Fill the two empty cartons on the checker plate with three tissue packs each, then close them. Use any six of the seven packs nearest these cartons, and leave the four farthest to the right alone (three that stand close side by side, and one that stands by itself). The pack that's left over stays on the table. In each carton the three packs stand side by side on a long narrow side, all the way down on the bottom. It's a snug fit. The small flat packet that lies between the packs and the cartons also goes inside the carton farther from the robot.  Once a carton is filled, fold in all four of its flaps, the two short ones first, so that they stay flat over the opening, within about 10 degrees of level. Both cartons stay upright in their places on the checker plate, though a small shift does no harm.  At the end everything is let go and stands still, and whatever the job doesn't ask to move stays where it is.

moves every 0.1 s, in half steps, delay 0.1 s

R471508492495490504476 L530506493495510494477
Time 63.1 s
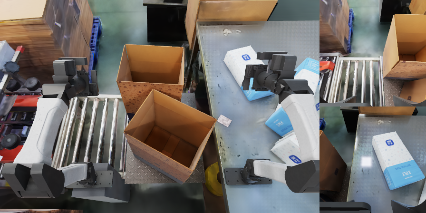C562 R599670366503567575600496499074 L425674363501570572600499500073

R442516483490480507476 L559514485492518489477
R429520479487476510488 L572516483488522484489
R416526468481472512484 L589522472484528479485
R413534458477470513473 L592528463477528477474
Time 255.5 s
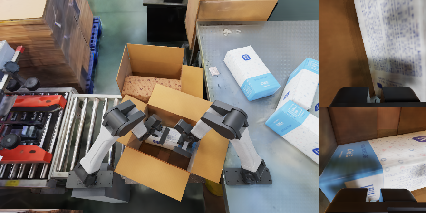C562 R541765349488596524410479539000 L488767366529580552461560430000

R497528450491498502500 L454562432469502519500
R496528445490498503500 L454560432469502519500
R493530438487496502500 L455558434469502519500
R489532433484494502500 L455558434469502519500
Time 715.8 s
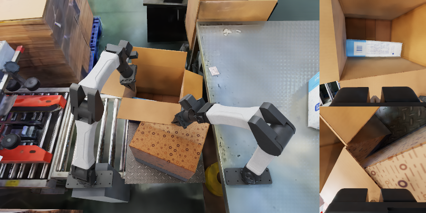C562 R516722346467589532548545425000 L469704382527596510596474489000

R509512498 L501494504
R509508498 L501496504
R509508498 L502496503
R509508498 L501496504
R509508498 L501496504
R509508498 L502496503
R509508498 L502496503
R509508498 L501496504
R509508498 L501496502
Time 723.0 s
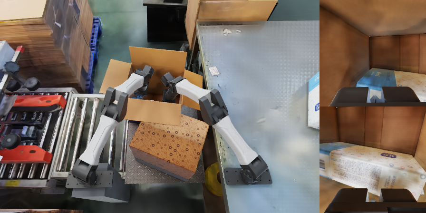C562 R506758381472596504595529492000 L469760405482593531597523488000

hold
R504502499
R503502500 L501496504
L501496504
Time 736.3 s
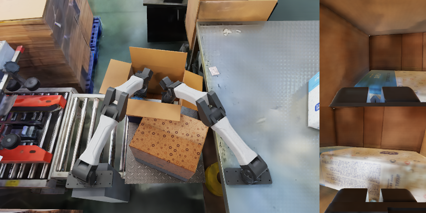C562 R505766381472596509595528492000 L467764403481594528596523487000

R505522504 L499468436469492496500
R505518504 L502476453476494495500
R504514502 L510482483490496493500
R504512502 L514492505501498492500
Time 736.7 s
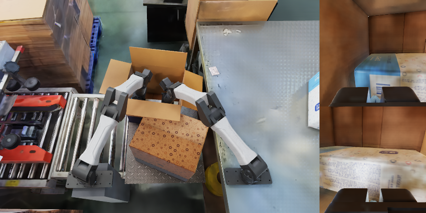C562 R505767381472596509595529492000 L466762395480597515596522486000

R504512502503500498500 L512508503501498494500
R502510503 L510518497498498494500
R504510509505502496500 L508532487492498493500
R504508515508502494500 L505546476488496491500
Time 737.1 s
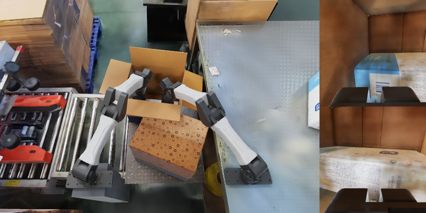C562 R505768381472596509595529492000 L466763395480597515596522486000

R505508526514504495500 L504550472486496491500
R506508538518506494500 L505548471486496491500
R509506548521506494500 L506542475486496491500
R509506558525508496500 L506540475486496491500
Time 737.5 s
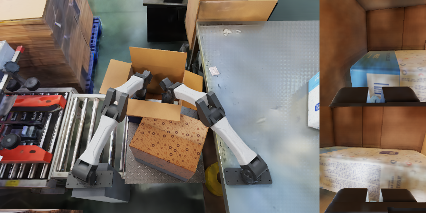C562 R504768382472596509595529491000 L466766394480597512597521485000

R509504561526508495500 L505540474484496489500
R509504561528508494500 L507540472486496488500
R509502568531510491500 L506536475487496490500
R510500573534512489500 L508532481491498492500
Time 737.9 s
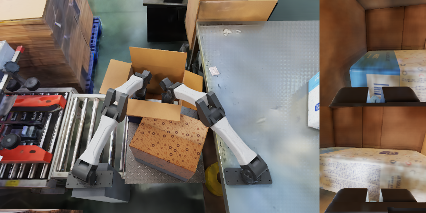C562 R504768382472596510595529491000 L466766394482598511597520486000

R513500583542514486500 L510528483494498495500
R514498592547516482500 L510524487498498497500
R518496600551518479500 L510522490
R520494606556518478500 L508518494499498498500
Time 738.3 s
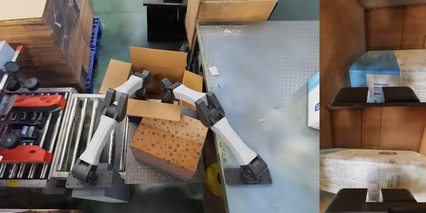C562 R505768382475596512596526492000 L466766394482598510597519486000

R519494608556518481500 L505518496
R521494610552518483500 L504520495
R520496596543516490500 L504518495
R520498583534514495500 L504518495
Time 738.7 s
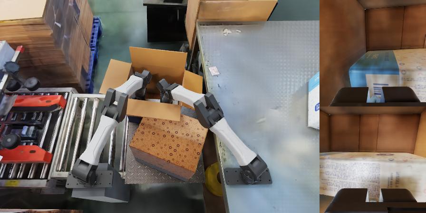C562 R505768383482597519598519493000 L466766394482598510597519487000

R515500546517508500500 L502512496
R511502514502504503500 L503506498
R508502504498502504500 L502504499
R508498491490502507500 L501488502502500499500
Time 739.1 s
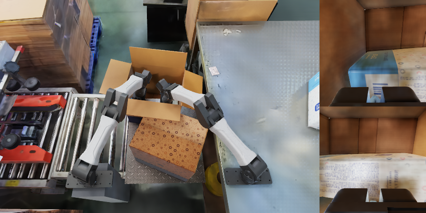C562 R505769384483596520598518493000 L466766394483598510597519487000

R509494478484500509500 L502472506
R507480480486500508500 L502466506504500499500
R508466487491500504500 L503462508
R509452496 L503460508
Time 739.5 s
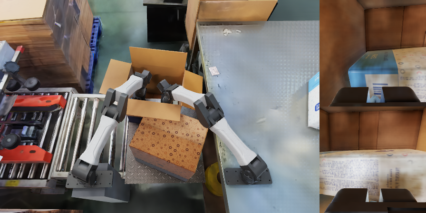C562 R505770382480597515597521492000 L466766394483598510597519487000

R506442501 L502456509
R502432503 L503454508
R501426504499500506500 L503452510
R501420504 L503450510
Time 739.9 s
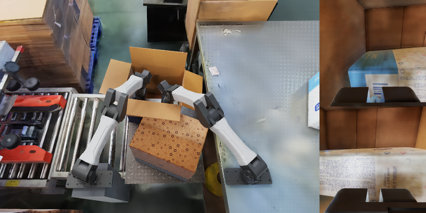C562 R506771381481597515597521492000 L466766394483598510597519487000

R499414506 L503446510
R490404513503500508500 L504446509
R487402512503498508500 L503446510
R487404512503498508500 L503446510
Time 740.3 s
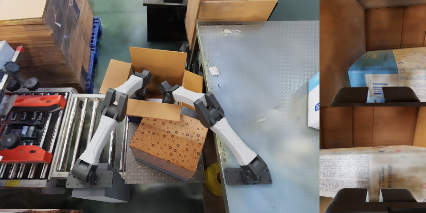C562 R507772380482597513598520491000 L466766394483598510597519487000

R487404512503498508500 L503446510
R487406512503498508500 L503446510
R487406512503498508500 L504446509
R487410512503498508500 L504450512506500498500
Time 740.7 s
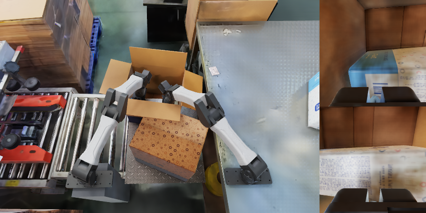C562 R507770381482597514598520491000 L466765393482598510597519487000

R490426510503498508500 L505454514506500498500
R492452506 L505468514508500497500
R496480498 L502488506
R502504489 L500504500
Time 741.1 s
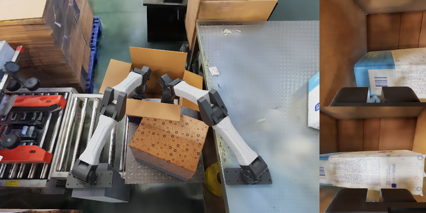C562 R505759384478596517597524491000 L467758395483598512597518487000

R505514486 L500514500
R504514489 L501514502
R502510496 L500514503
R500508500 L501512504
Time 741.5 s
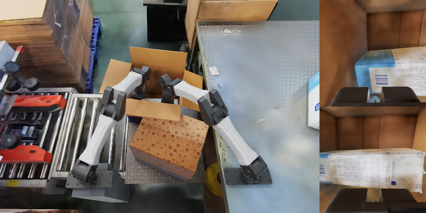C562 R506759382478596515597523491000 L467758394483598511597518487000

R500506500 L501512504
R500506500 L502510503
R500506500 L500508500
R498506501 L499508498
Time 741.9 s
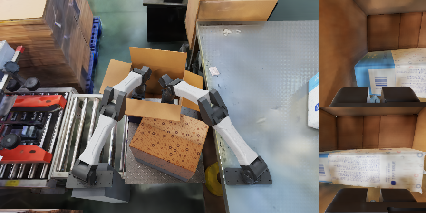C562 R506759382478596515597523492000 L467758395484598513598518487000

R498506501 L499508498
R500506500 L498508497
R500506500 L499506496
R498506501 L499506496
R500506500 L499506496
R498506501 L498506497
R498504501 L498506497
R498506501 L498506497
R511506514507502490500 L505508484487500490500
R522508526516504481500 L513510470477502477500
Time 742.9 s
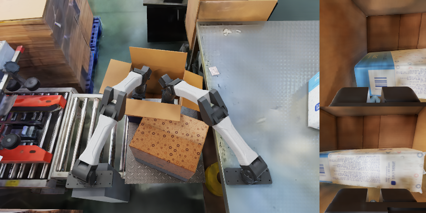C562 R506759382478596515597523492000 L467759395485598513598517487000

R533510537521504474500 L519508458468502464500
R543512543524506469500 L517502452463502458500
R543512543524506469500 L513496458464502459500
R542512539523506467500 L513492460467504463500
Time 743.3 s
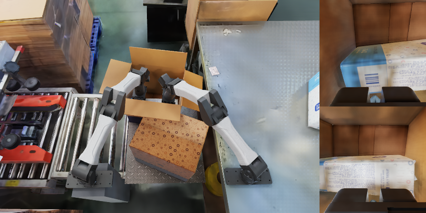C562 R510760388488596525599514491000 L470761390502600499599498487000

R532512529516504475500 L513494468477504473500
R523512517511502482500 L511496472484506482500
R516520505505502486500 L507512480490506490500
R513528500503502490500 L501528484492504496500
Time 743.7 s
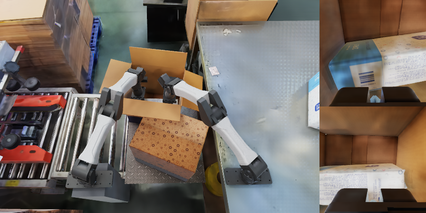C562 R512761391495595531599508491000 L472762389512599493598487488000

R512534496500500490500 L502542489497504500500
R512536493498500491500 L503548498503502500500
R518542484496500488500 L510532507513502500500
R523546477493500488500 L514518512520500503500
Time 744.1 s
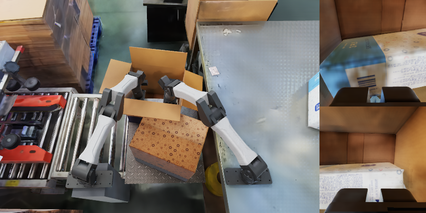C562 R514765390497596529599506491000 L471767386512599489598487488000

R530556467489500486500 L515506529524500502500
R540568457486500481500 L516496551531500501500
R538566461487500482500 L520484580540498500500
R538564461488500481500 L525480599547498499500
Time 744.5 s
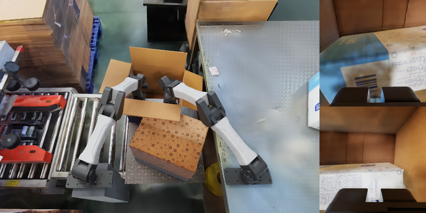C562 R514766390498596529599505491000 L471770383511599490599488488000

R538564464488500481500 L523478613555496503500
R539564465490500480500 L524474627563496507500
R539564468493500480500 L524470637570496512500
R540564470493500480500 L524466645574496512500
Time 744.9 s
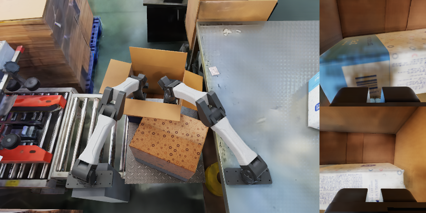C562 R514766390498595530599505491000 L471771385506600494599493487000

R541564471494500479500 L520464648576496510500
R544564472494500479500 L518460650574496509500
R545566473495500476500 L521460647573496507500
R548566474495500476500 L527460645571496504500
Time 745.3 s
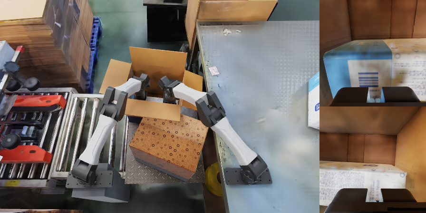C562 R513766391497595531599506491000 L470772390496600506599505485000

R548566474495500476500 L530458643568498501500
R549566473495500476500 L534456637563498497500
R550566470492500476500 L533456613552498493500
R551566464489502476500 L531456587539498488500
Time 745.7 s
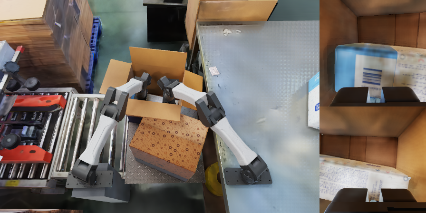C562 R512766392497594534599507492000 L469772397490598519598512486000

R547556467490502477500 L522464546520498490500
R544546472491502479500 L515472506504498492500
R542540476493502480500 L510476490497498492500
R530518487496502485500 L506472478492498493500
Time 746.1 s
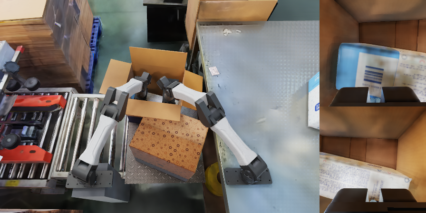C562 R512766392497594535599506492000 L470772398490597522598513487000

R524500499502502489500 L507466472490498490500
R519486506504502492500 L505460474490498490500
R519486506504502492500 L510448493496498491500
R518480507504502492500 L516422511503500490500
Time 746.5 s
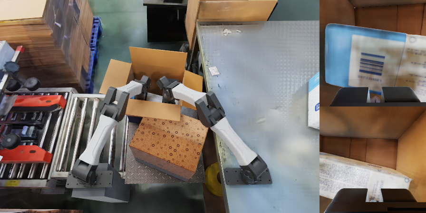C562 R512766392497594535599506492000 L469776392491599514598511486000

R518476507504502492500 L517408520507500492500
R518472507504502492500 L516402521508500494500
R518470507504502492500 L512406519508500494500
R516466508504502492500 L508416514506500495500
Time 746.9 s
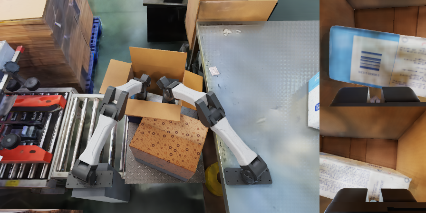C562 R512766392497593535600506492000 L470771393493599515599509486000

R516464508504502492500 L506426508
R516462508504502492500 L505432504
R516458508504502492500 L504432502
R516456508504502492500 L505428504
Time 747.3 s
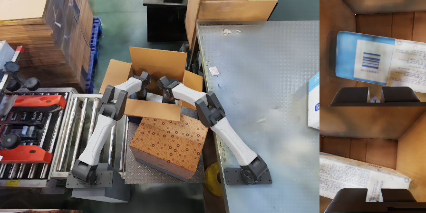C562 R512765392497593535600506492000 L470768393494598516599509486000

R516458508504502492500 L508430507
R516458508504502492500 L507432510504500495500
R516458508504502492500 L507438510
R516458508504502492500 L507440510
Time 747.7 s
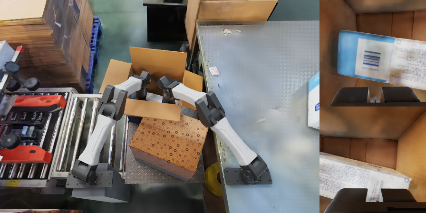C562 R512765392497593535600506492000 L470766393493599515599509486000

R516458508504502492500 L507440510505500496500
R514460509505502494500 L508440511505500496500
R504466509 L508444511506500495500
R491466514506502505500 L507460510505500496500
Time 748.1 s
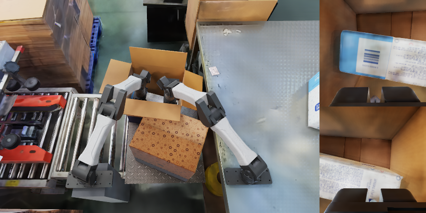C562 R516764391505594535600498492000 L471761394494599516599508486000

R482468519507502510500 L504482505
R480478517506502511500 L498504494
R484488512504500509500 L496514491
R486498508503500508500 L497516492
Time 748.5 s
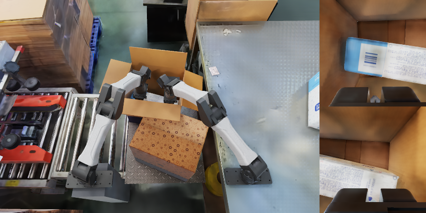C562 R516760393504593536600499491000 L472757395496598518599507486000

R486500505502500506500 L498514494
R486500505502500506500 L499514496
R488500504502500506500 L498514497
R488502504502500506500 L498514497
